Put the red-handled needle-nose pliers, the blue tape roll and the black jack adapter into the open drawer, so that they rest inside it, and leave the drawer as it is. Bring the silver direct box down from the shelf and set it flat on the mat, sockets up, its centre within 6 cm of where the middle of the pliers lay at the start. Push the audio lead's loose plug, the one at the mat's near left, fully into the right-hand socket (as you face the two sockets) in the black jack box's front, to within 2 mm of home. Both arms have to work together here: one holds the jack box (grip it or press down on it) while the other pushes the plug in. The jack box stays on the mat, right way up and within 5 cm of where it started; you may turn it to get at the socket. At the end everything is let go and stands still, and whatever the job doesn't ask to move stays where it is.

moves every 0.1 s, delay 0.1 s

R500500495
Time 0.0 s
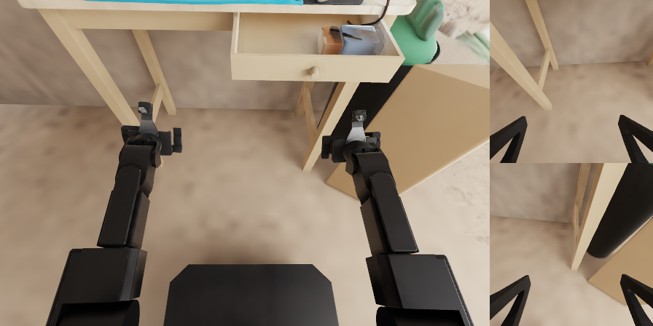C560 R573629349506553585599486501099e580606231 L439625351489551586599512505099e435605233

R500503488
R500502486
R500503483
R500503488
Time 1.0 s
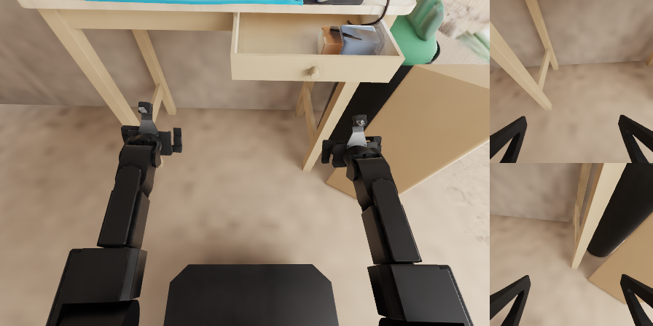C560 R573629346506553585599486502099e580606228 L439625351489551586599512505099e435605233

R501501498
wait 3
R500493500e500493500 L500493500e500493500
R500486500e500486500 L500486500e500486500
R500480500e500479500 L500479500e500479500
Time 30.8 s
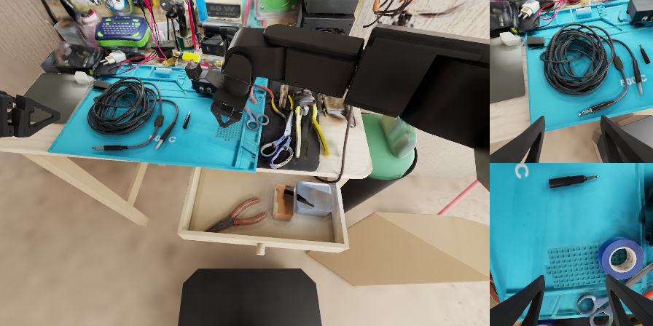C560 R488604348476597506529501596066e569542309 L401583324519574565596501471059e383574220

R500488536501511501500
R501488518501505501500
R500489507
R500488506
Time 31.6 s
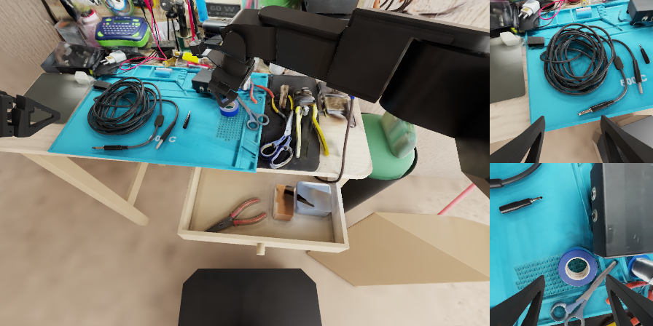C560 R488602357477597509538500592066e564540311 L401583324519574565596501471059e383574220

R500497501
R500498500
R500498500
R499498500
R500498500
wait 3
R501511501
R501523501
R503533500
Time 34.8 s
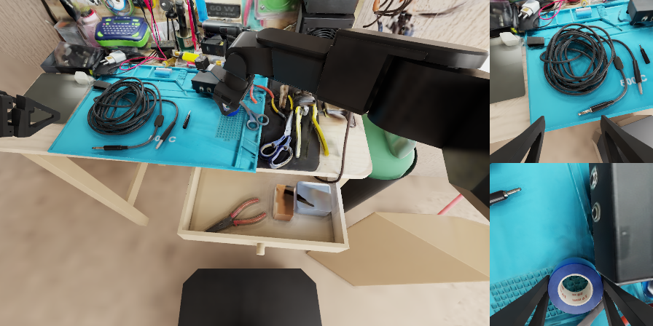C560 R488613358477597510539500592054e561544310 L401583324519574565596501471059e383574220

R499460503
R501465508502500502490
R500475509503500503490
R500487505
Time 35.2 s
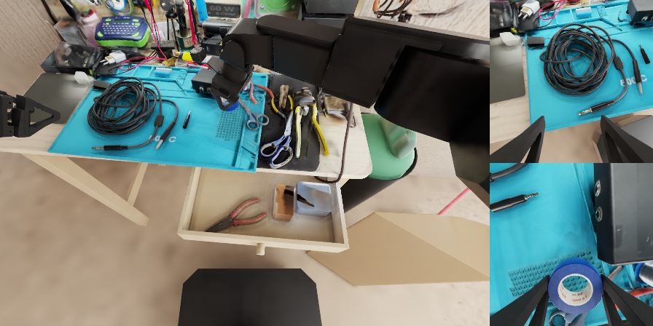C560 R488606357478597509538500592054e562541310 L401583324519574565596501471059e383574220

R501489504
R502489504
R502489504
R501491504
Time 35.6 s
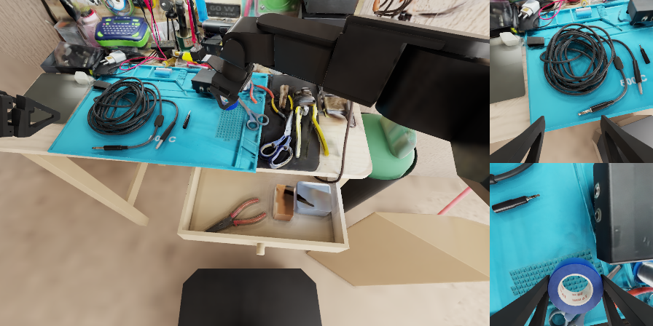C560 R488606357477597509538500593054e563541310 L401583324519574565596501471059e383574220

R500492504
R499493502
R499496501
hold
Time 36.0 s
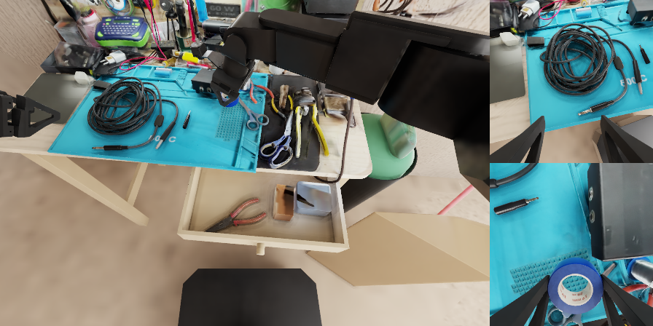C560 R488604357476597510538500592054e564540310 L401583324519574565596501471059e383574220

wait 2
R498499485
R495499469
R488501445
R482505429498496500490
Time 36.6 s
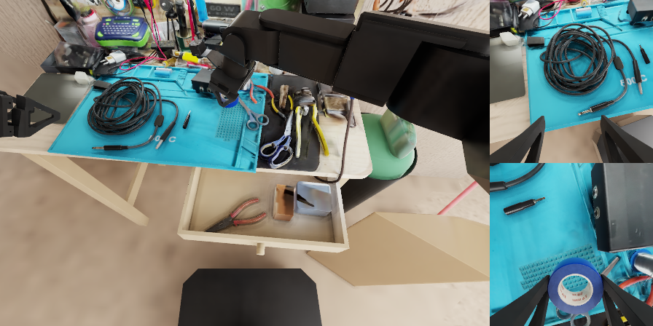C560 R487601350477596513543499590054e567542309 L401583324519574565596501471059e383574220

R479506420498494501490
R480503422500494501490
R484503423500495500490
R484505423499495500490
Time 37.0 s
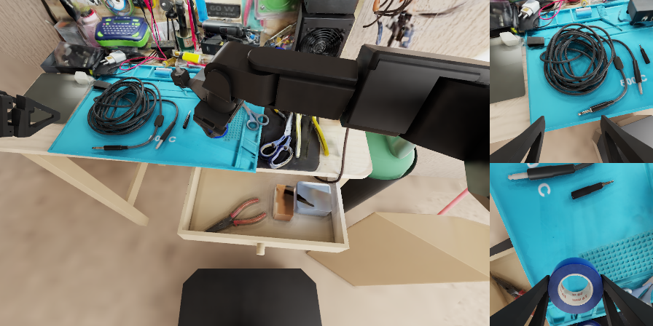C560 R481602324476596512542499591054e569549307 L401583324519574565596501471059e383574220

R483505423498495501490e483511498
R481505422498495501490e475507500
R483521435499493500490
R485537449500494501490
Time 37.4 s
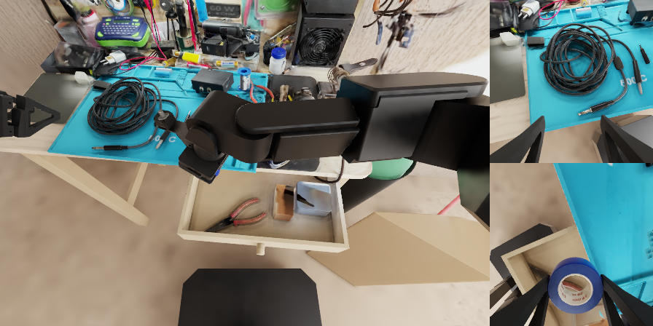C560 R476604300475596512540499592054e565555305 L401583324519574565596501471059e383574220

R496556470498498499490
R500562484498499498490e493527486
R503558499499502497490e495522487
R504555500499501496490
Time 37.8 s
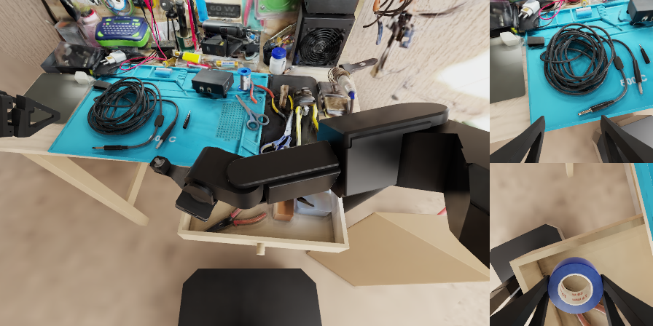C560 R475624293474596511538500592054e561564301 L401583324519574565596501471059e383574220

R503541497
R503529497
R500513498
R499508496
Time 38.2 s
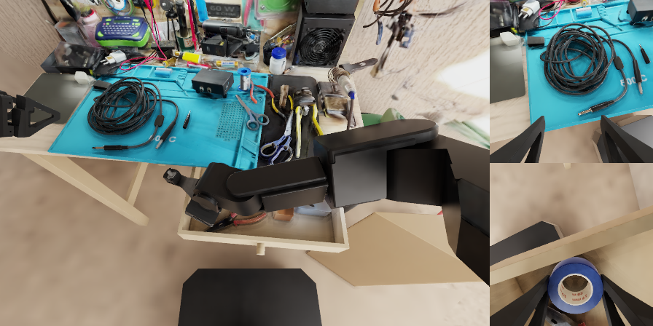C560 R476635294476596510540500592054e561569299 L401583324519574565596501471059e383574220

R498505495
R498505495
R498505494
R498505495
R499504495
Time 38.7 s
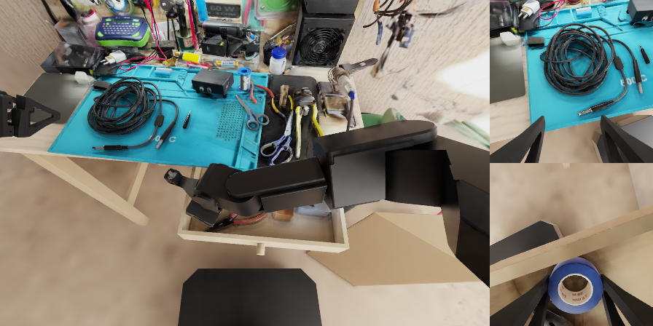C560 R476635293476597510540500592054e560569298 L401583324519574565596501471059e383574220

R500502497
R500502498
R501502498
R501502498500500500514
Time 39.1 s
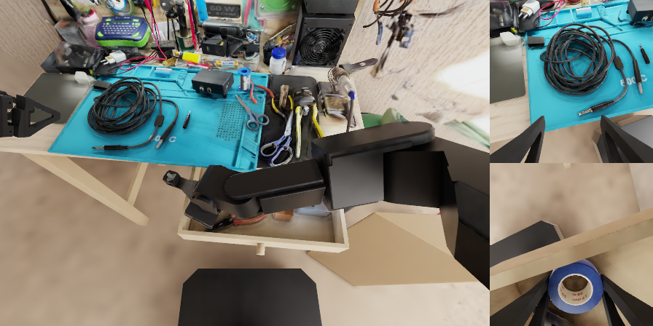C560 R475635293476596510539500592054e560569298 L401583324519574565596501471059e383574220

R501502498500500500510
R502501498500500500508
R501498501
R501498501
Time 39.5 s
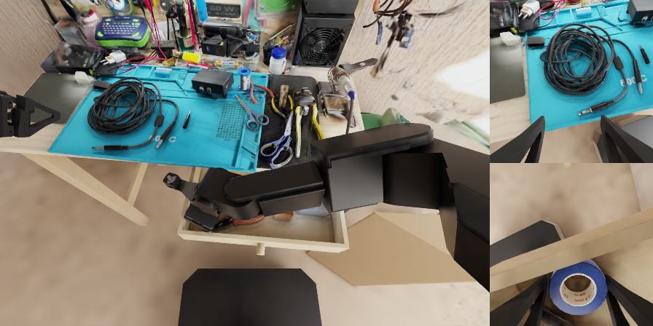C560 R475636292476597510539500592061e560569298 L401583324519574565596501471059e383574220

R500498501
R500482501
R500466501
R497442500 Le492488498
R496425506502499502500 Le490485498
R499420510503501504500 L499501497498502502500
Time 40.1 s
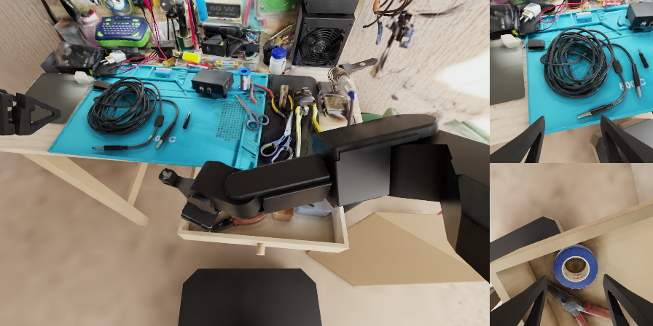C560 R477625291479597509540500592061e560565301 L401582325520573565596500471059e383574220

R503423511504502506500
R515431519506506507500 L502499501
R527437531508511507500e531452514
R536444537509513507500e539449510 Le493488498
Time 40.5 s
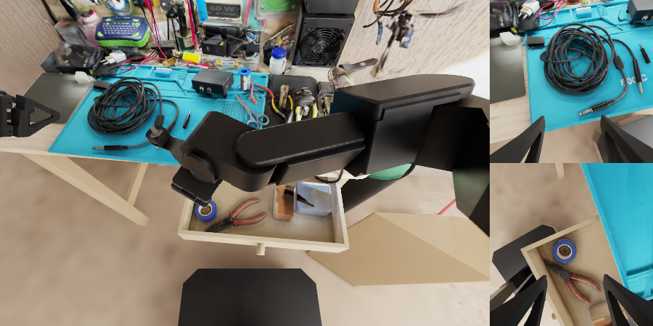C560 R480599297475596516548498588061e565552306 L401583324520574564595501470059e381571219

R537444539511512507500 L499498500e492487498
R539450536509511507508 L497500498
R540453536508511506508
R543453539508511506505e548459490
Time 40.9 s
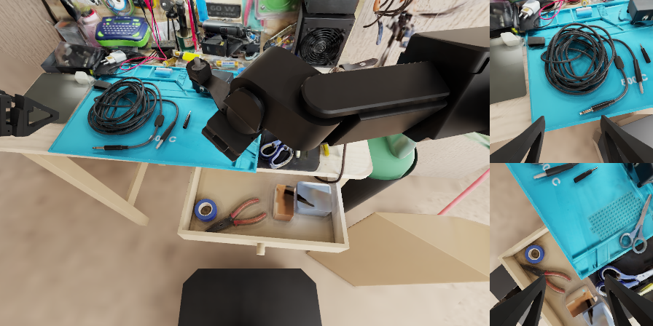C560 R497580314472590533565492576068e584536307 L400583324519574564595501470059e379569219

R543453539508510506500e548459486
R547452542509511504500
R545455540508511505500 Le496493499
R544456541508511506500 L515504505498498500473e499498509
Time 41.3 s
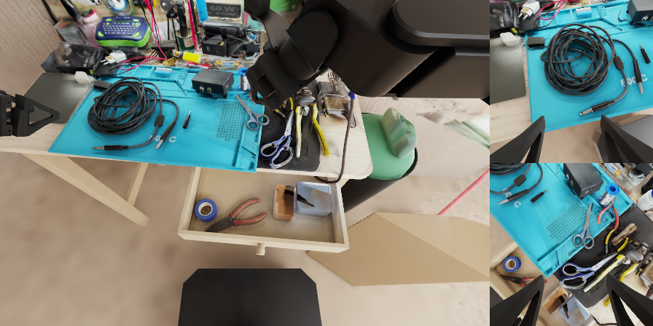C560 R514565328472585544575491566068e602525300 L401583325521573565596499470059e379569220

R547455544508512506500 L526508509495498503473
R549455545507513505500 L550508517496500502485
R549455544507513505500 L562507523497498500500
R548454544508513506500 L572513523495499499500
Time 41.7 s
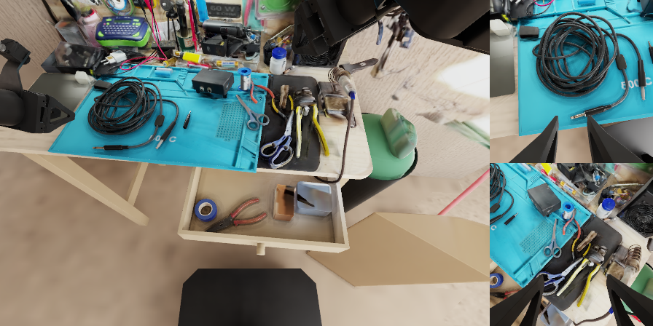C560 R531551344473579555584491554068e614520292 L412590329512581557598501478031e383572230

R549455544508513506500 L571513523495500499500e526516553
R548455545508514505500 L567510524496499499500e526509554
R546455546508514506500 L562512522494498502500
R538457549508514507500 L567513524494498499500
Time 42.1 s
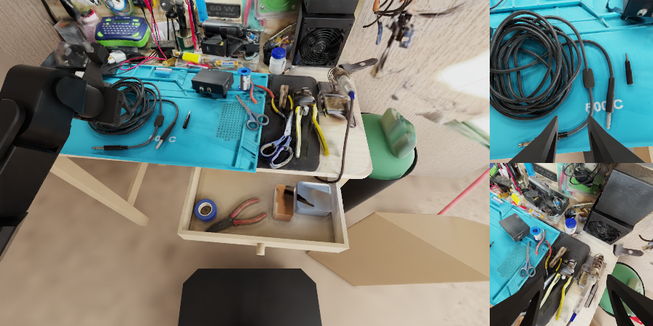C560 R548538361478572566592492539068e620516287 L436596337507586550599502483031e394579249

R533460552508515507500 L568518524493498499500e543508553
R521464554509516507500 L553516521494498500500e532497545
R507466555510515507500 L539511519495498503500
R499473544508511505500 L519505512498498501500
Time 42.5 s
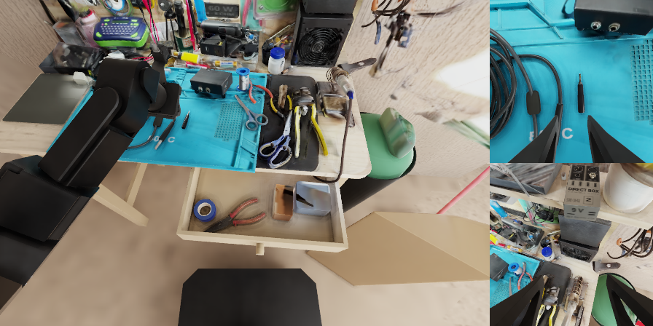C560 R557527381487562577598497519068e616514290 L457602344505590542599501487031e407582265

R499478534506509504500e477500519 L512501506
R502483518504505503500e488501509 L500498503e493488508
R502489507501502503500 L498498503e492487507
R502495501 L493495504501499503500
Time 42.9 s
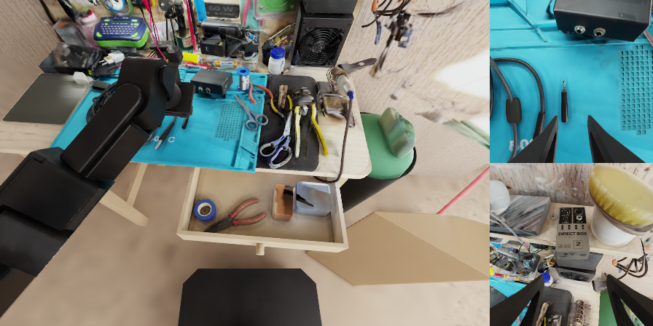C560 R557522390492557582599499511068e609514296 L462605344507591540599499485031e410582269

R501495500 L495494505
R501494500 L500496504
R500494500 L499497503
R500495500 L500499501
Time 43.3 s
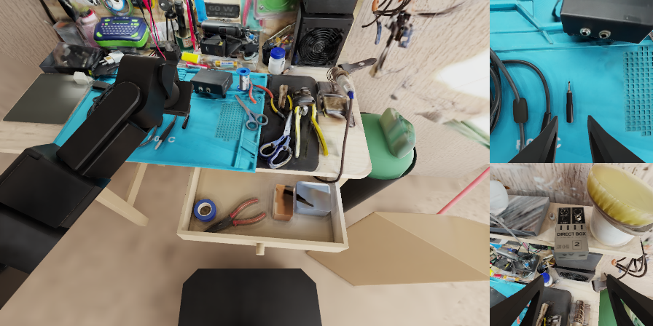C560 R557522390492557582599499511069e609514296 L460603346506591542599500487031e409580270

R500497500
R500498500
hold
hold
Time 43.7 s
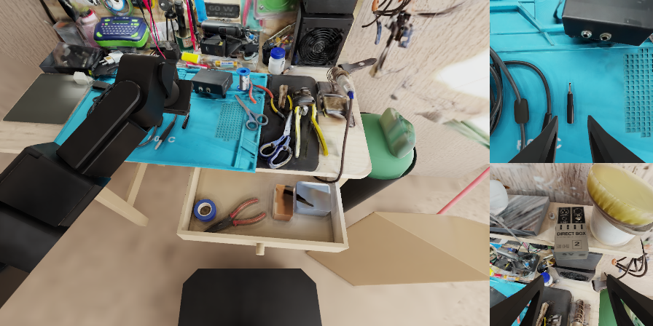C560 R557522390492557582599499511068e609514296 L460603346505591542599500487031e409580270

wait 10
R499505510 L499511501
R497510520 L499523502
R494518529 L499532499
R492522532 L501536495497500500500e498502495
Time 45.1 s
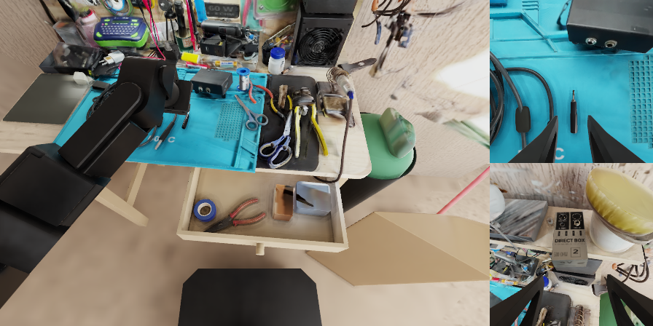C560 R556522396491555583599499511069e606514298 L459607348504589545599501488031e408580270

R495526528 L503529494497500499500e497498498
R500526523498502501500 L499519495
R502519516 L497508498
R502515511 L499504498
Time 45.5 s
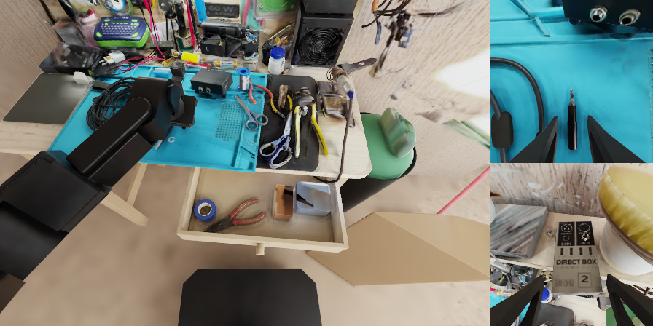C560 R555529406491556583599500510068e599516302 L460615348505590543599500487031e408581269

R499509505 L500503497
R498506502 L500503497e498496501
R497505500 L500503497e498496501
R497505500 L501504497
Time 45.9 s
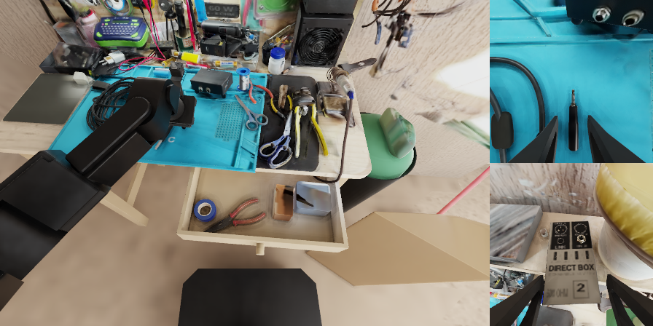C560 R555530407492556582600500510068e598516303 L460615348506590543599500488031e408580269

R497505500 L501503497
R497505500 L501503497
R497504500 L501503497
R499503500 L501503497
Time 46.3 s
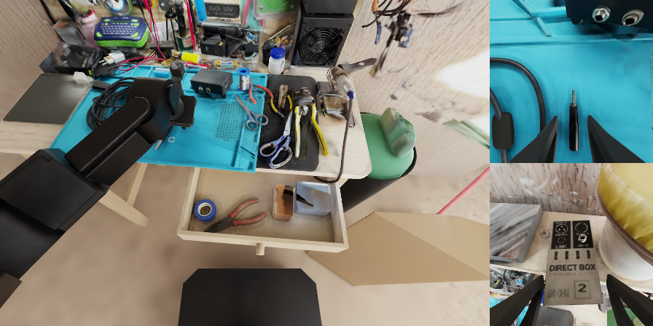C560 R554531407492556582599500510069e598516303 L460615348506590543599500488031e407580269

L501502497
L501503497
L501503497
L501503497
R501499500499500499460 L501503497499501501469
R500500500499500499460 L501502497499500501469
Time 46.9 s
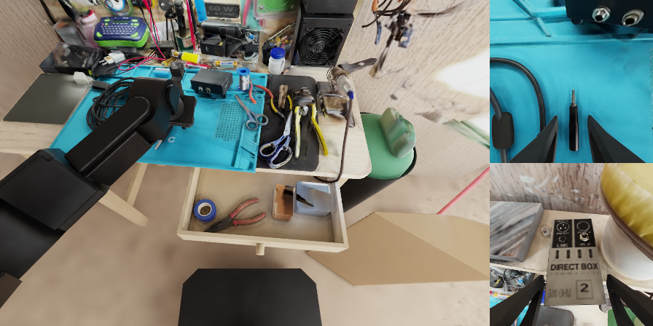C560 R554531407491557582599500510055e597517303 L460615348506590543599500487018e407580269

R500494500500501500460 L500492498499500500483
R500489499500500500460 L500481499499500500492
R501484491500500500460 L500469500501501500492e490479512
R502481484500500500460 L501459505504501500492e487473516
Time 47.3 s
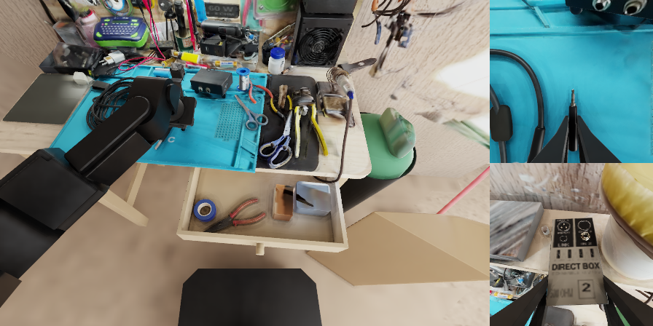C560 R554532407492558581600501509053e598517303 L460615344505592538599499489009e406578270

R500480480 L501463508505502501492
R502480480503499499490 L504476508505502499492
R499483488503498499490 L505489502502502499492
R497486494503498499490 L503492501e497491505
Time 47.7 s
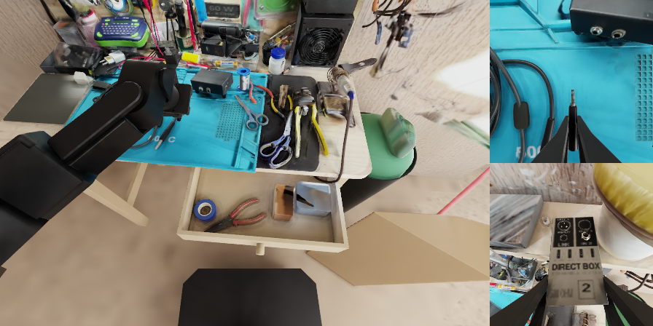C560 R555530401492559580600501509053e601516301 L459607347504591541599500489009e404573273

R498488498 L503492501e497491505
R498488498 L501490502
R498488498 L502487505503501500492
R498489498 L501491504
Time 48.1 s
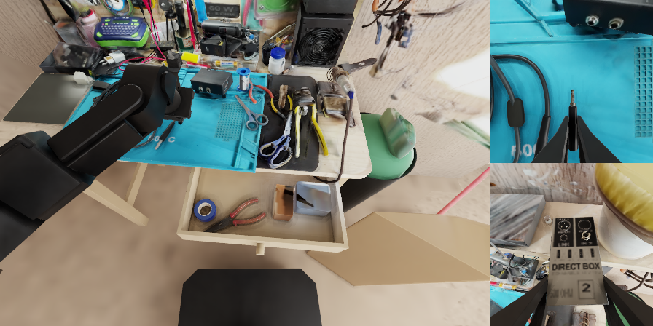C560 R555529400492559580600501510053e602516301 L460607345505591540599500487009e403572273

R499489499 L500496502
R501491500
R502494500
R502497500
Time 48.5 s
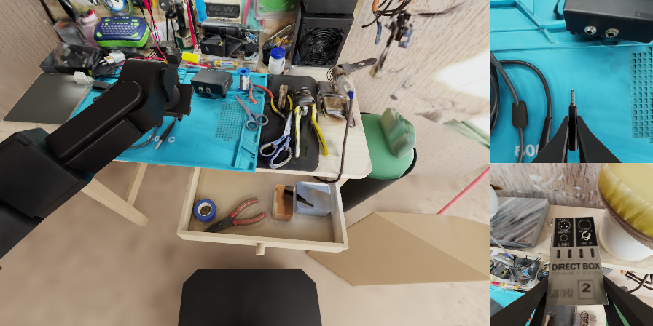C560 R554527400491558581599501510053e602515301 L460606346505591542599501487009e403572274

R501498500
hold
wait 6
R500499494 L509499485500505500492
R501499488 L518499471500510500492
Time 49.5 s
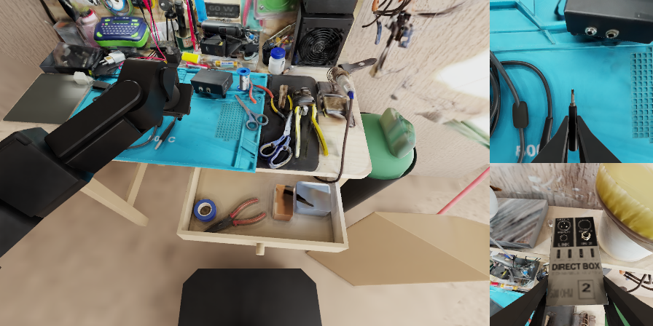C560 R554527399492558581600501510053e603515300 L460605346505591542599501485009e402571273

R502500480 L529499453500516499492
R503503475 L536504439499520499492e490499489
R499507472499497500490 L538503435500522500492e491497492
R495511471499495499490 L537499436500522500492
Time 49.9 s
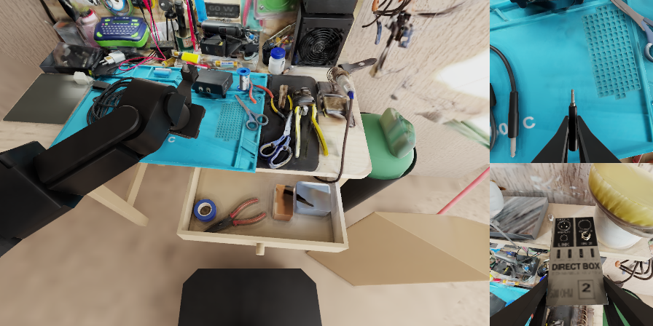C560 R556524391492556582599500510053e608516296 L472606325515591539592501462009e400572270

R492515471498494500490 L539497438500521499492
R492515472499494500490 L540501434499522499492
R490514474499492501490 L536515442499519499492e509509499
R489515474499491501490 L532528451499516498492e510511497
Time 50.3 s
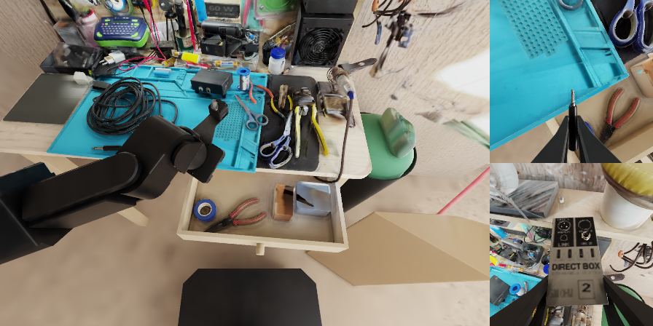C560 R553528380486556581598498518053e614519292 L485607304526590535579501439009e400574268

R488516476498491501490e510519490 L519546470498510500492
R486517477498490501490e509519491 L510556485497503500492
R484518481499489502490 L501562496497499502492
R485519481499488501490 L500559498498499502492
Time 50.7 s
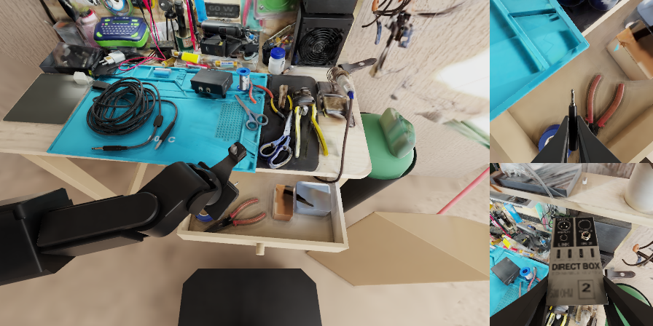C560 R548533373476557578595499530053e617523289 L490621297530589533573501432009e401577265

R486518483499489501490 L501543498497499502492
R485519483498489501490 L502529496497499502492
R484519483498489502490 L505513499
R484521483498489502490 L505507497
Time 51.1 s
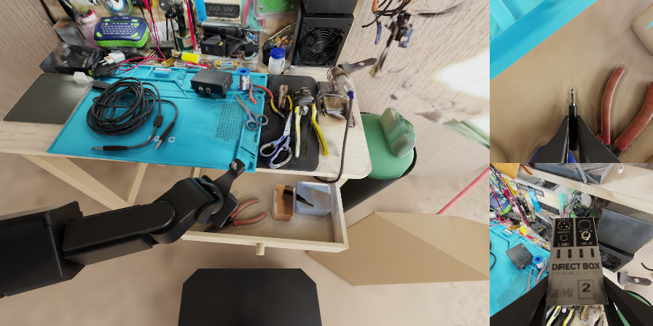C560 R541539365462557573588498547053e620527287 L489635297528590533574502433009e402581263

R485520484498489501490 L505504497
R485519484498488501490 L506504496
R485520484498489501490 L506504497499500499514
R486522484497489501490 L506504496499500499512
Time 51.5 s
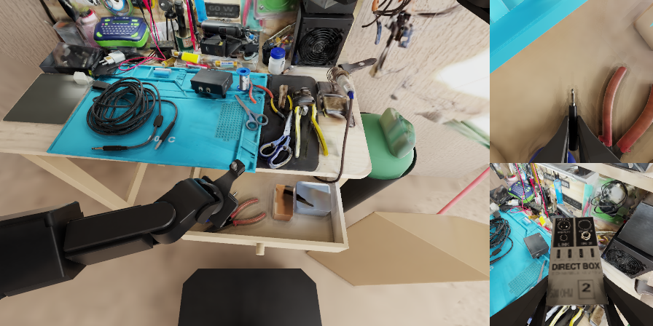C560 R534545359450556566579498562053e621531285 L489636297528590532574501432010e403581262

R485522483497488501490 L503502498499500500510
R485523484497489501490
R486524484497490500490e499515498 L501485501
R485524484497489500490e498515498 L501471501
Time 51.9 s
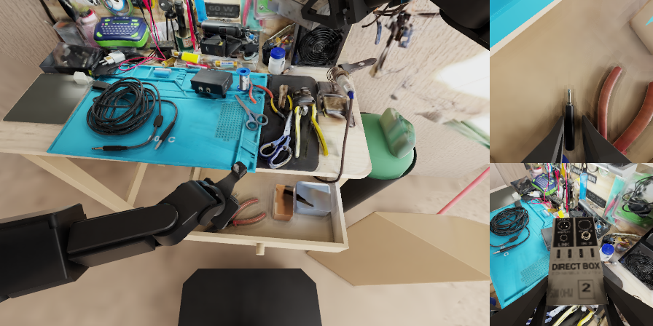C560 R528551353440557555567498575053e621534284 L490636296527591530574500433019e403581263

R484522485498489501490 L503447501e495491506
R484518487498490502490 L503429505503501497500e495486512
R482520487498489501490 L497422510509495494500
R482522487497489501490 L489425511513489493500
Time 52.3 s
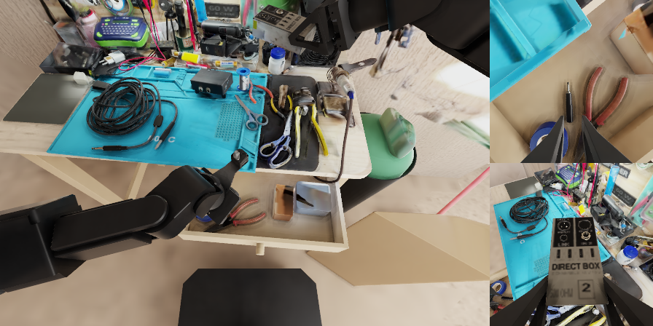C560 R521556346430556544552497585053e621537284 L490616297527590533577501436019e403580264

R482525487497489500490 L474451509512480494518
R482527486497489500490 L463473513512472495518
R479528485497489500490 L458492510507469496510
R478530483497488500490 L458498508506469495500e494504484
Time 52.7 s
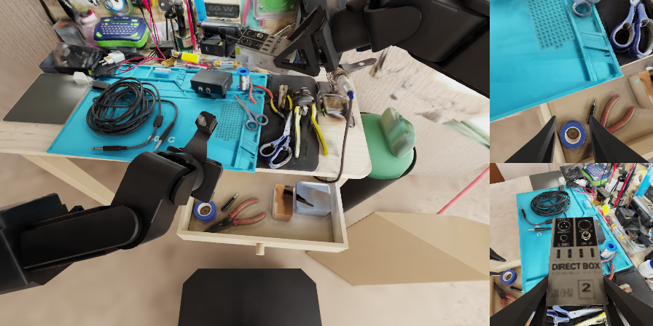C560 R514564339424557531536497593053e618540286 L477603303515581556595503470035e401580262

R475532481497488501490 L458498513505469497500e498504490
R473542481497488500490 L456508515503469500500
R483525488496493500490 L473504510501481500500
R480537487495495500490 L476511508500481500500
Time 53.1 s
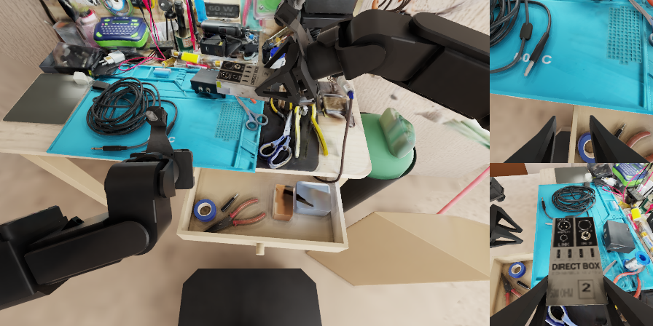C560 R505576332420558517520498598053e613544289 L462604308494577564600501509035e405586252

R487514492498497501490 L484493506501486498500e547555421
R478520486496495500490e483519503 L476499504498477495500e580566410
R468535479497496501490e476532501 L464496509502466493500
R456550474496498502490 L455499515503462494500
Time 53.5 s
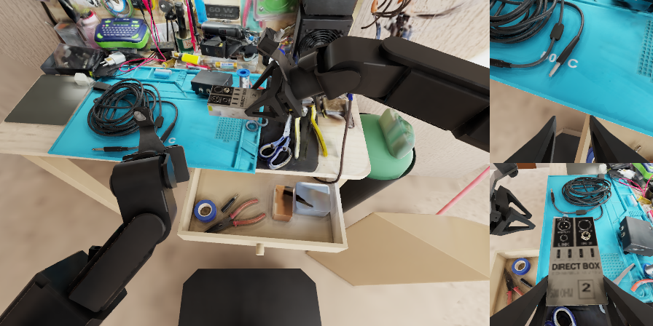C560 R498579328420558515515495599053e607546289 L453598310477575561592498538035e423598232

R463557473495498501490 L456501517502465497500
R473556480496499500490 L455501517502466497500
R488552491496501500490 L461501519502467498500
R496546497496501500490 L460501518500467501500e550496535
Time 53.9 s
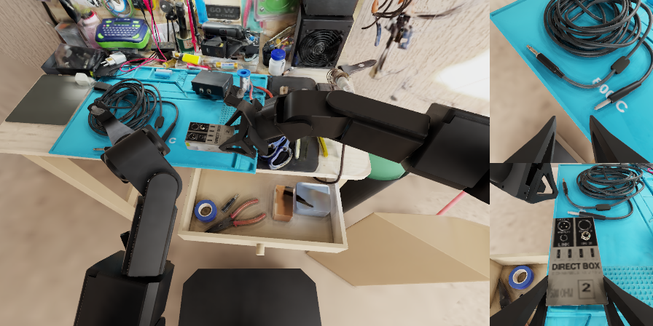C560 R486598320418556512512497599053e598558289 L435598316450573546563494577035e447603234

R501534499496502499490 L461504518498467500500e551491541
R500523499497502499490e494514492 L464506517499466499500
R496512496e495511494 L467504517497472503500
R496509495497501501490e495508495 L480503510496486502500e509488527
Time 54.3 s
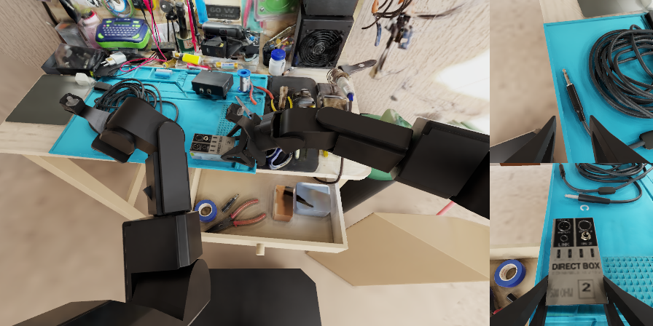C560 R487605321419557513513497599053e596561288 L420599322432571518523497597035e462601248

R498509495497501500490 L484506508496488502500e507488523
R499509495497501500490 L491504503498491501500
R499509494497500500490 L496502506498497499500
R499509494497500499490 L498496503
